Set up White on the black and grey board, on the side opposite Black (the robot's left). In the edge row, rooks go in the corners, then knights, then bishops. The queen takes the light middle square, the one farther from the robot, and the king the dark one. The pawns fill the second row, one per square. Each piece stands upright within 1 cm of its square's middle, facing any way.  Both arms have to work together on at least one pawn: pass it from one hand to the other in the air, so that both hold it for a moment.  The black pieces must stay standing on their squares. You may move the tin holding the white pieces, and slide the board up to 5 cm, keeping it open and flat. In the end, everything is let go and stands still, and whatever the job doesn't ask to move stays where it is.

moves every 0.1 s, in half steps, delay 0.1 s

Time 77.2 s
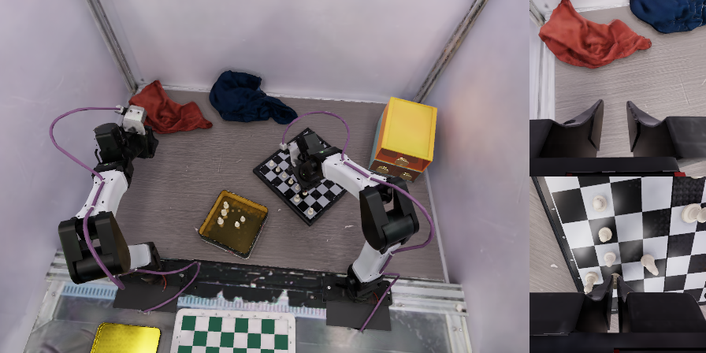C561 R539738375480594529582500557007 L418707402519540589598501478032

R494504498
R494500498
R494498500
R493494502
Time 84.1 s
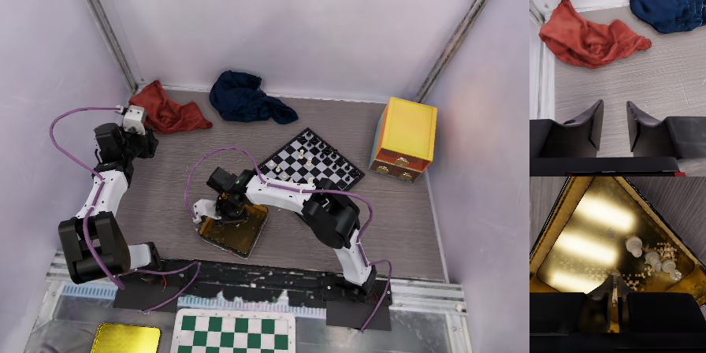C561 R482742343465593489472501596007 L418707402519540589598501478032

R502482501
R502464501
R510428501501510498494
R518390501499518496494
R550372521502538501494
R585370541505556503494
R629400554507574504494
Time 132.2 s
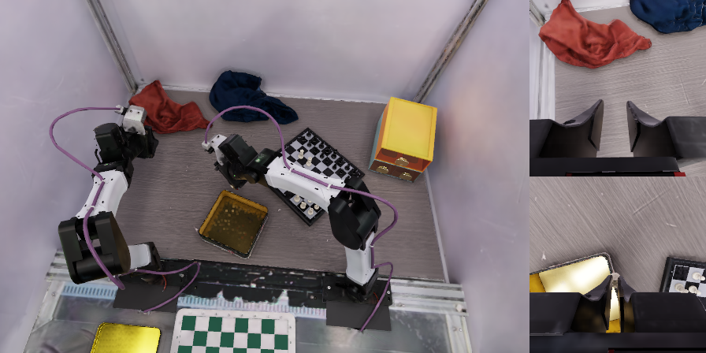C561 R483719374454579541566500575010 L418707402519540589598501478032

R607478613507520506491
R595492610510516509491
R563528585510508509491
R535564563511504507491
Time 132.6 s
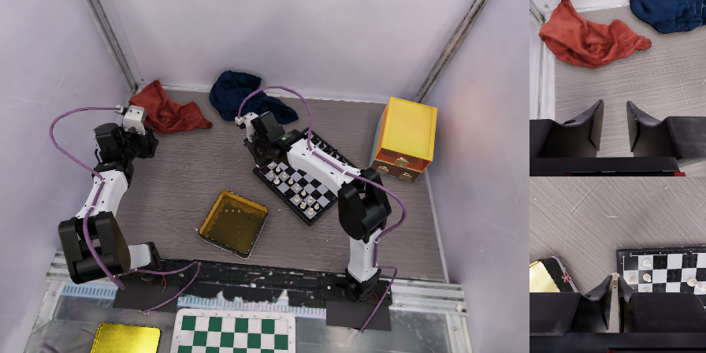C561 R502719393461578548577499564010 L418707402519540589598501478032

R509582527505498503491
R497578505501494502491
R491544504505494505491
R487520509509494506491
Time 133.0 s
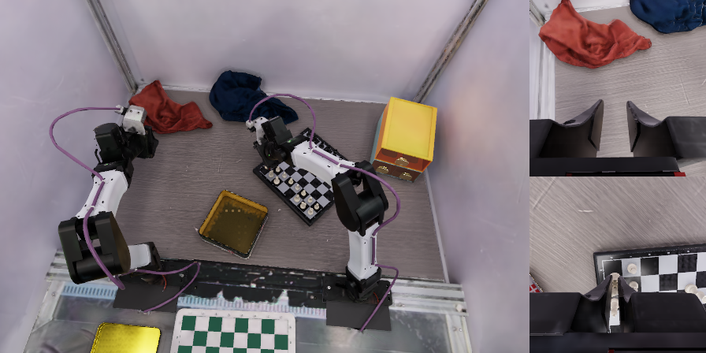C561 R508733397463580548579500561010 L418707402519540589598501478032

R487508509509496506491
R490508506507496506491
R493510502505496503491
R494510498503496503491
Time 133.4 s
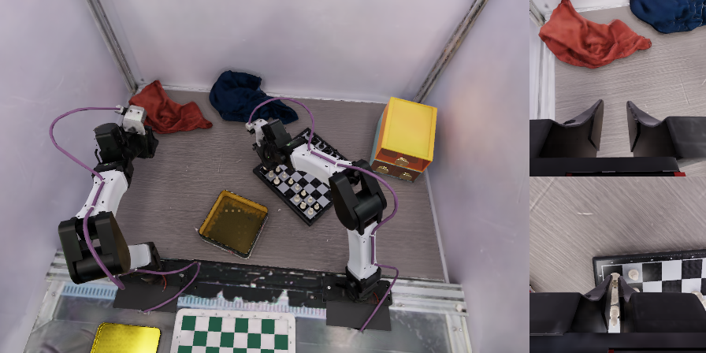C561 R507735398462578549579500562010 L418707402519540589598501478032

R494508500
R496508499
R497506497
R497502497
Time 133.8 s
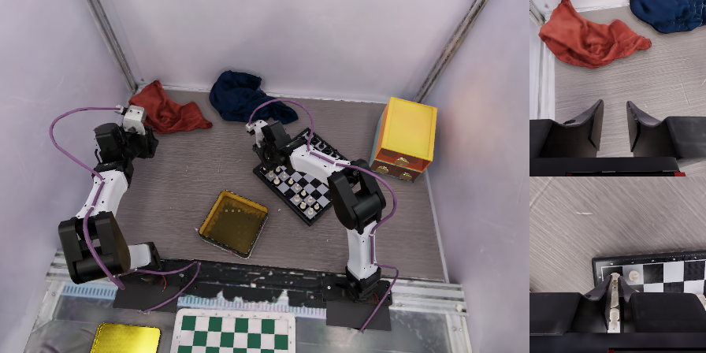C561 R507736398462578549578500562010 L418707402519540589598501478032

R496500499
R496498499
R494498498
R496498499
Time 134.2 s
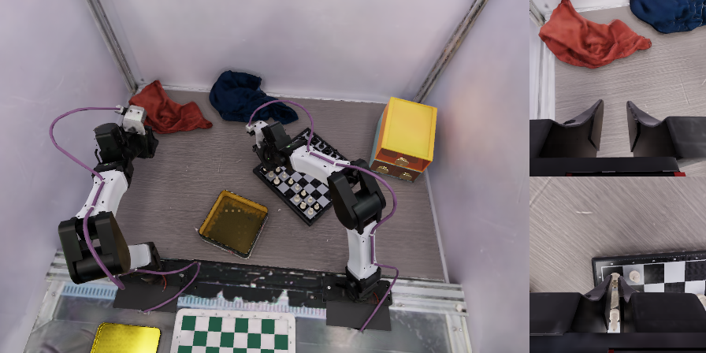C561 R507737398461578549578500562010 L418707402519540589598501478032

R496496499
R498494501
R498494501
R500494500
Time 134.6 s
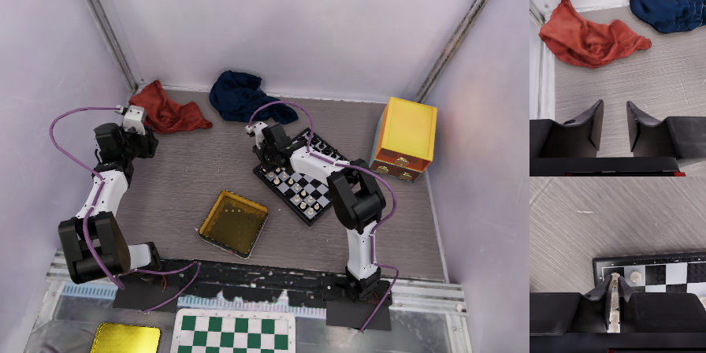C561 R506737398460578549577500563010 L418707402519540589598501478032

R500494500
R500494500
R500494500
R502494501
R502494501
R502494501
R500494500
R500494500
R500494500
R500494500
R500494500
R500494500
R500496500
R500496500
R500496500
R500496500500500500519
R500496500500500500519
R500498500500500500517
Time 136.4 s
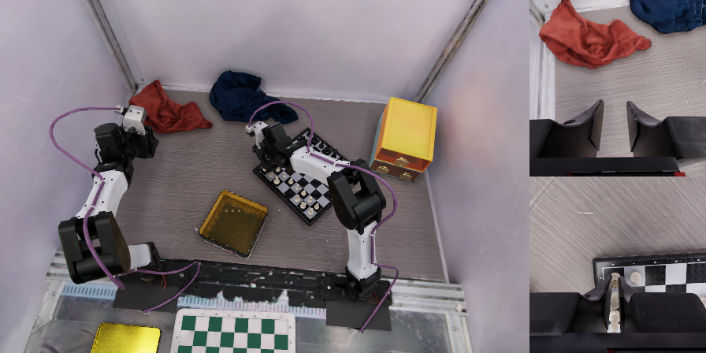C561 R506737398460577549577500563018 L418707402519540589598501478032

hold
hold
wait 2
R500482500
R498466499
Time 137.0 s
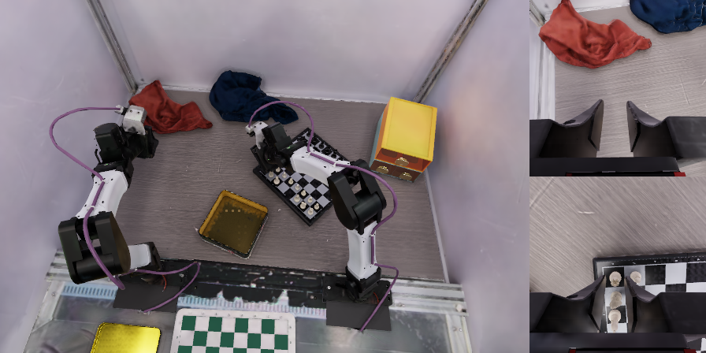C561 R506737397460577549577500563028 L418707402519540589598501478032

R522436495491508494500
R541410494483516487500
R585410516472534482512
R625428528463550476512
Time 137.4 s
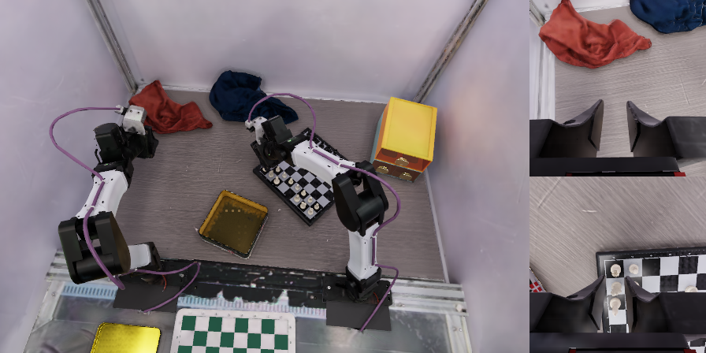C561 R507728397462580547578500563029 L418707402519540589598501478032

R662476546457562474509
R671528551449564472500
R643586537454548478500
R613612527461532484500
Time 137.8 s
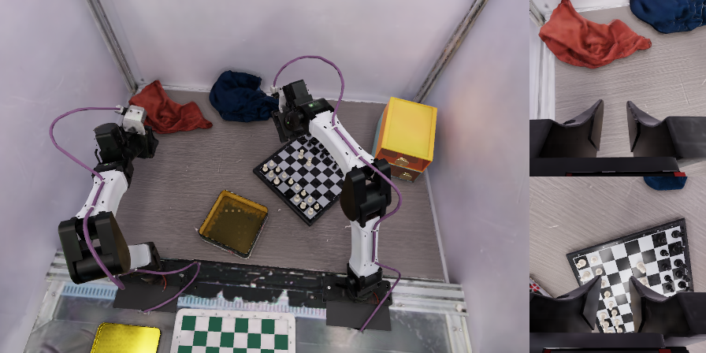C561 R528713410478585548592501540039 L418707402519540589598501478032

R567610505472518489500
R534596505485510494500
R511588499489504495500
R503588497491502496500
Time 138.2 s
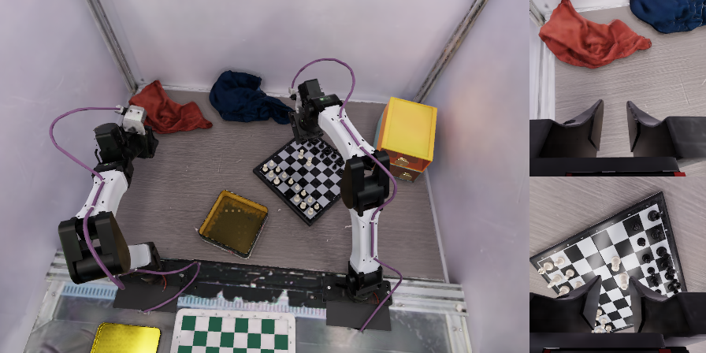C561 R540723412487591539595501530039 L418707402519540589598501478032

R501576502493504496500
R501570504495504497500
R501568502493504496500
R502572501491502496500
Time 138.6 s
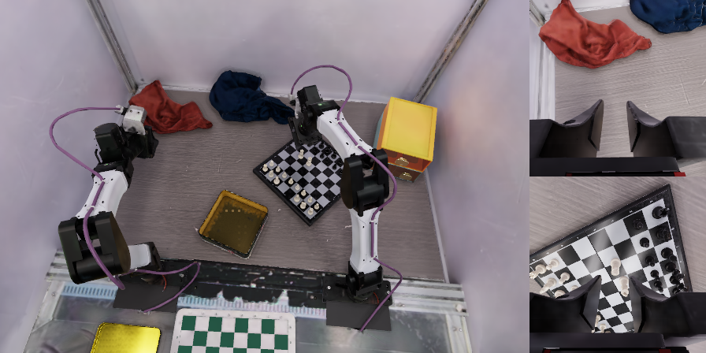C561 R540728412487591539595501530039 L418707402519540589598501478032

R502566499491502496500
R502562499491504496500
R503556497491504496500
R503554497491504496500
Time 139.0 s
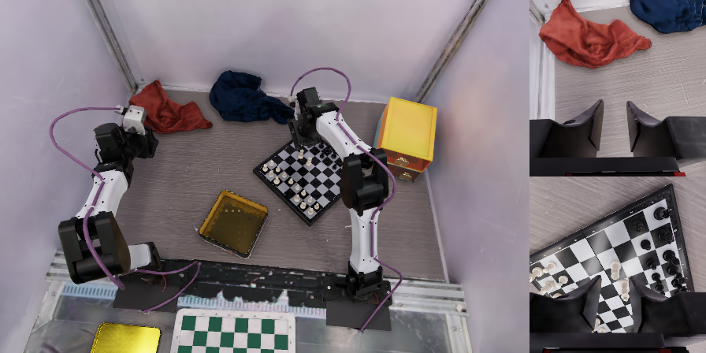C561 R540730412487591539595501530039 L418707402519540589598501478032

R503554497491502496500
R503554497491502496500
R503548495491502496500
R503532495495502497500
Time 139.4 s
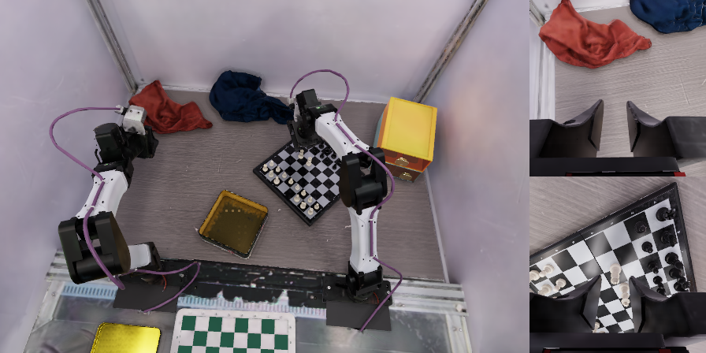C561 R540734412488592537595501530039 L418707402519540589598501478032

R502508499
R499492504
R498488506
R499488504
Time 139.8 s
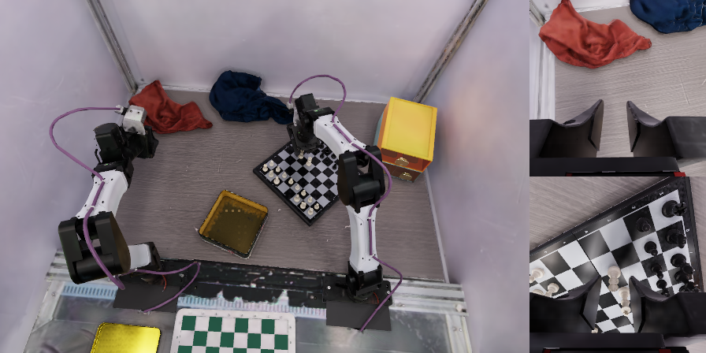C561 R540738411489593535596500530039 L418707402519540589598501478032

R498490501
R498490501
R498490501
R498490501
R498490501
R498490501
R498490501
R499492502
R499492502
R499492502
R499492502
R499492502
R499492502
R498492501
R495490503
R495492503
R495494503
R498496501
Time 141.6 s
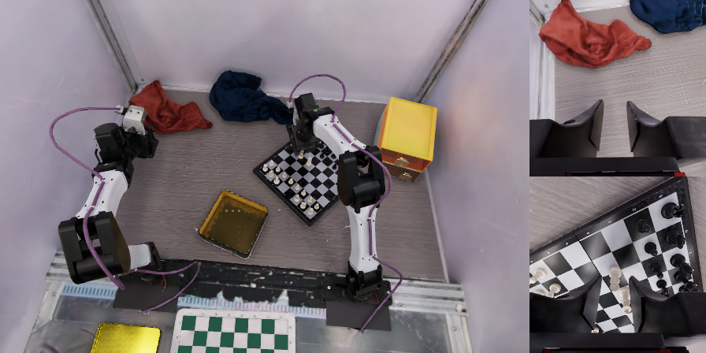C561 R540737412489593535596500530039 L418707402519540589598501478032

hold
hold
hold
R500498500498502499461
R500498500498502499461
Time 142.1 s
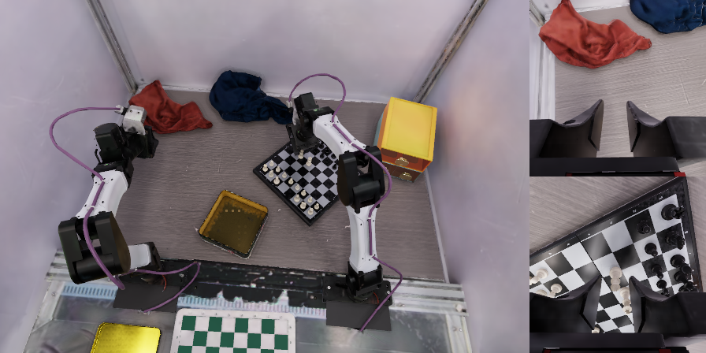C561 R540737412489593536596500529033 L418707402519540589598501478032

R501502498498500499474
R501508496496500499489
R502510494496500499489
R501510496496500499489
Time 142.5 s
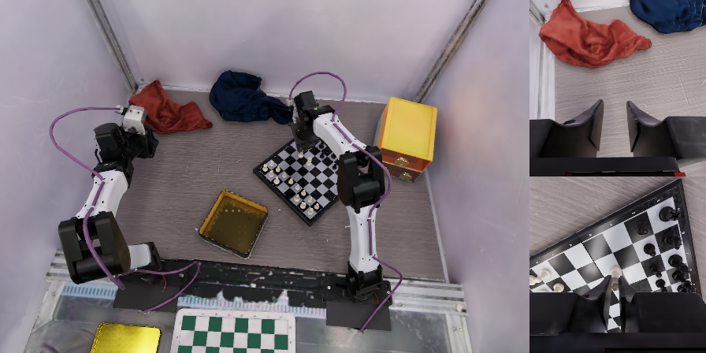C561 R539736412489593536596500529012 L418707402519540589598501478032

R501492498
R501474498
R493440480498494499490
R483418461498490499490
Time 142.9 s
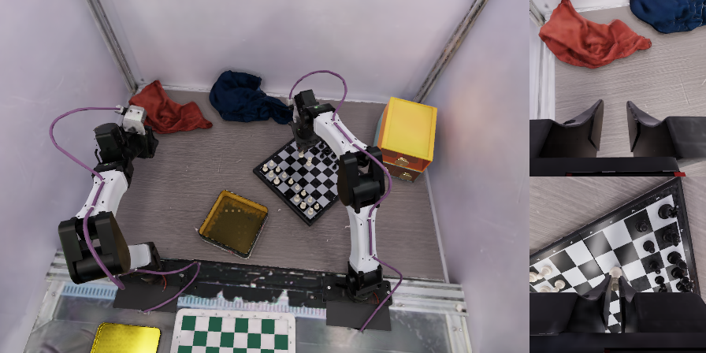C561 R539733412489593536596500529012 L418707402519540589598501478032

R460424417498478499490
R438428391504470501490
R425454367506464502490
R421488358502462501490
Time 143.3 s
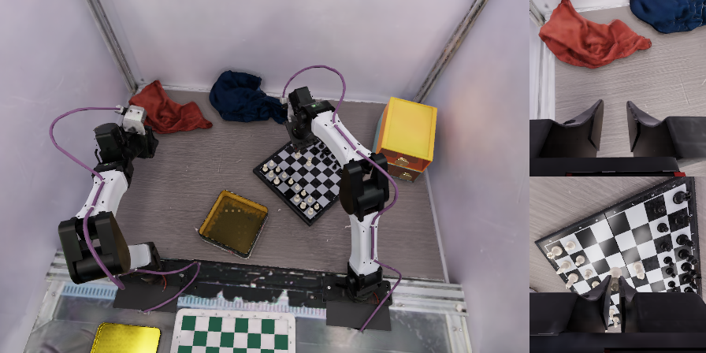C561 R533722401486593535593500537012 L418707402519540589598501478032

R438532391502470501490
R454564424502480501490
R476574465502490501490
R490570491
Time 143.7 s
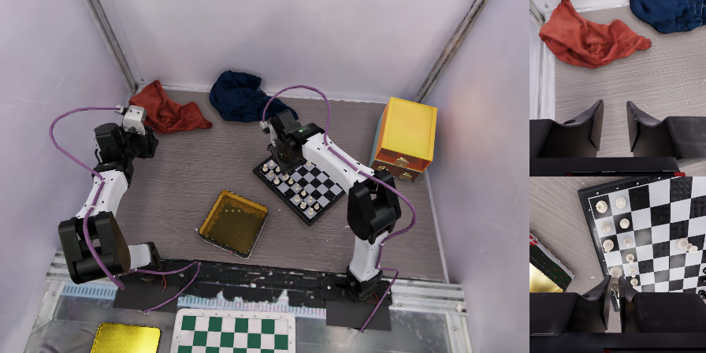C561 R522724381481593531585500552012 L418707402519540589598501478032

R497550512
R498544514505502503490
R500540508
R503536505
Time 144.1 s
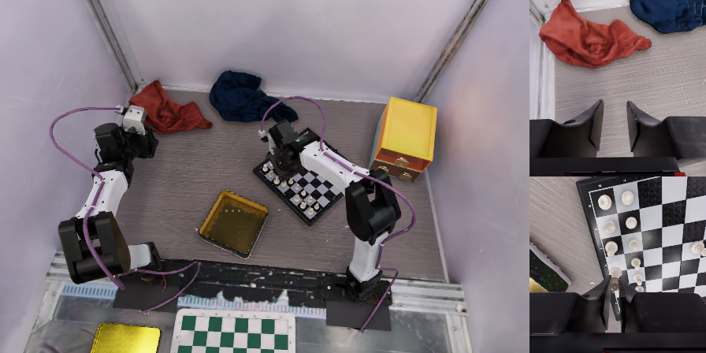C561 R522730380480593532585500553012 L418707402519540589598501478032

R505536503
R506536502497502497490
R506534500
R506536500
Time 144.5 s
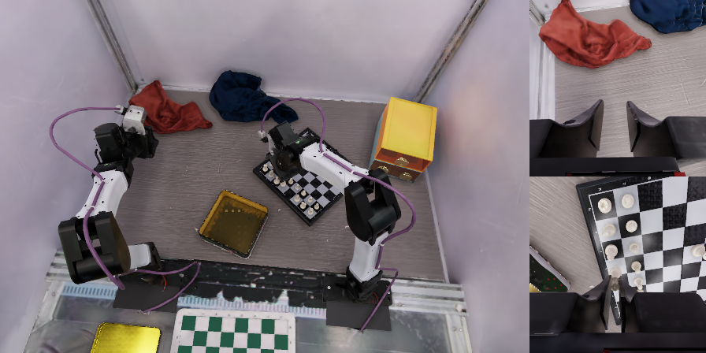C561 R521731380479592533585500553012 L418707402519540589598501478032

R506536500
R507536498
R507536498
R507536498
R507534496495500497490
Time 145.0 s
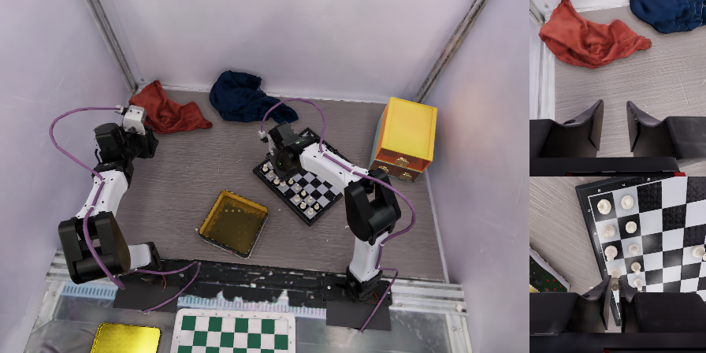C561 R521732381479592533585500552012 L418707402519540589598501478032

R507526498
R504512499
hold
R497496503
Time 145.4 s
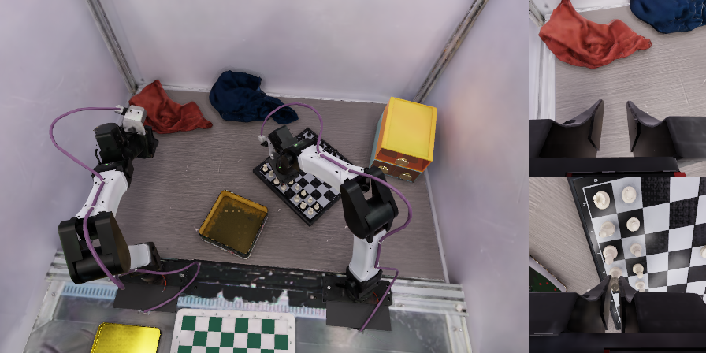C561 R522736380481593531585500552012 L418707402519540589598501478032

hold
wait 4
R500498500500500500517
R500498500500500500517
R500498500500500500516
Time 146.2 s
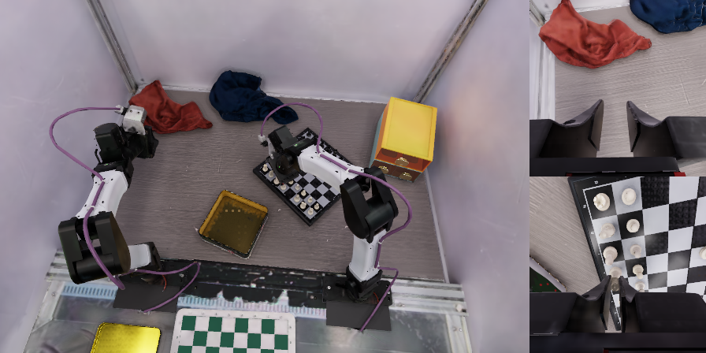C561 R522736380481593531585500552019 L418707402519540589598501478032

hold
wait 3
R500482500
R500466500
R512428501498506499500
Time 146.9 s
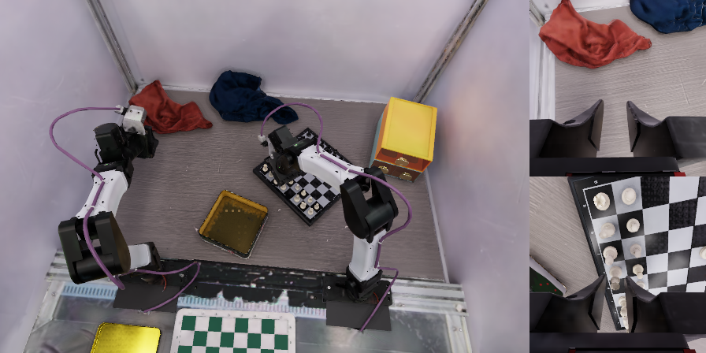C561 R522736380481593531585500552028 L418707402519540589598501478032

R522396502496510499500
R554394539498524499512
R589408571500534500512
R615450596500542500509
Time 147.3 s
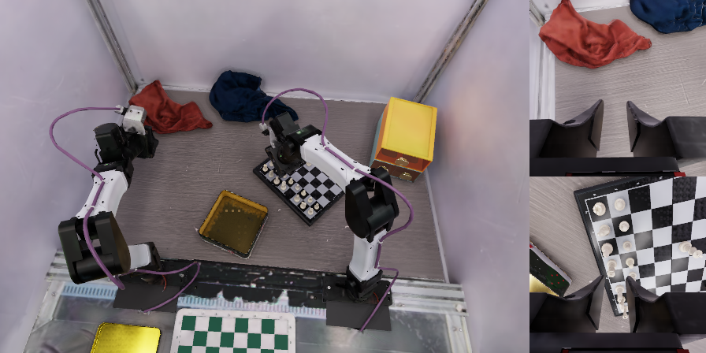C561 R524723385482593533587500549035 L418707402519540589598501478032

R624492605498544499500
R598544583494532498500
R572568564494520498500
R536568536498510499500
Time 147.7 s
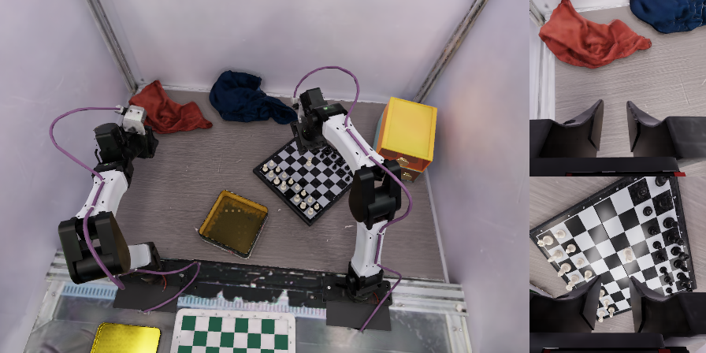C561 R543721401489592537596500528040 L418707402519540589598501478032

R512560526
R499552512
R498550506502500501500
R497542505
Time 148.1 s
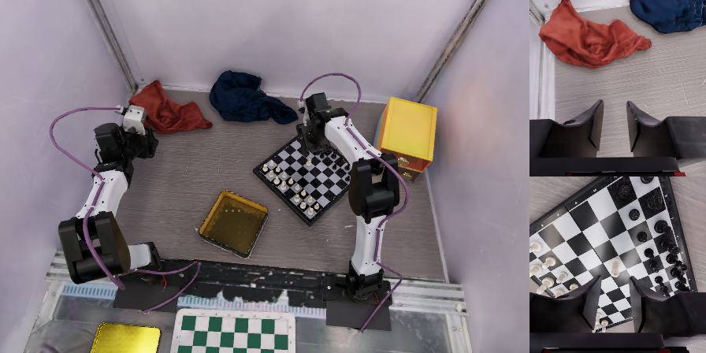C561 R547730404491593536597500525040 L418707402519540589598501478032

R497536505
R499538502498500499500
R501538498
R501532498
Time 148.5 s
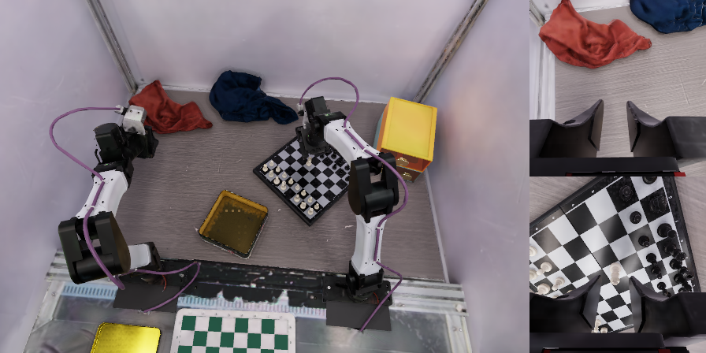C561 R546733405491592537597500525040 L418707402519540589598501478032

R501524496
R501518496
R501516496
R501516496
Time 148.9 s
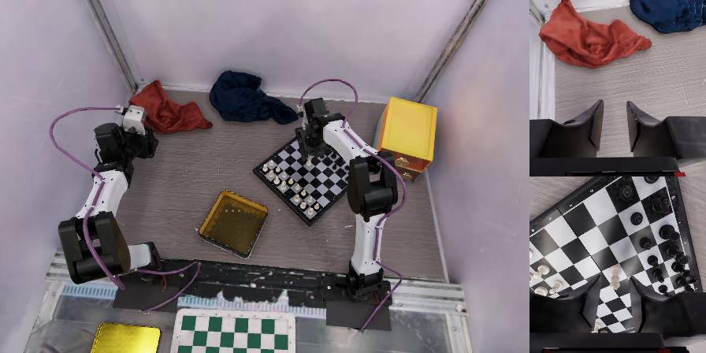C561 R546735405491593537597500525040 L418707402519540589598501478032

R502516494
R501514496
R501510498
R500506500
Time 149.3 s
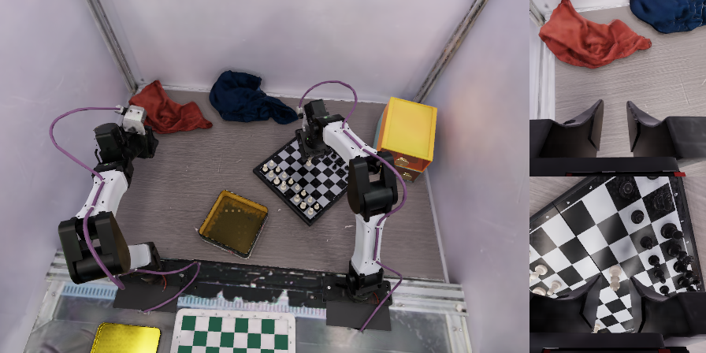C561 R547736404491593536597500525040 L418707402519540589598501478032

hold
hold
hold
hold
R498500499500498500460
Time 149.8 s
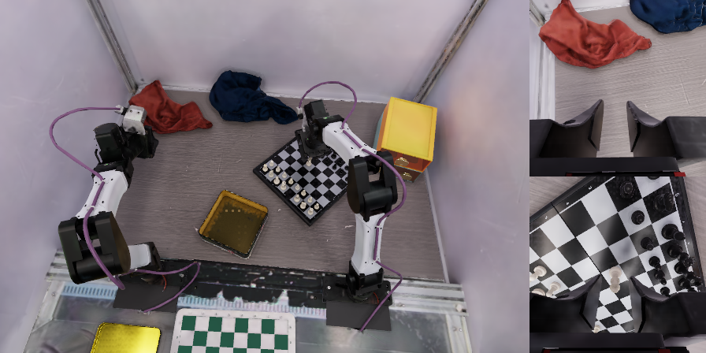C561 R546737404491593536597500525040 L418707402519540589598501478032

R500500500500500500460
R501500498500500500474
R500500500500500500489
R500500500500500500489
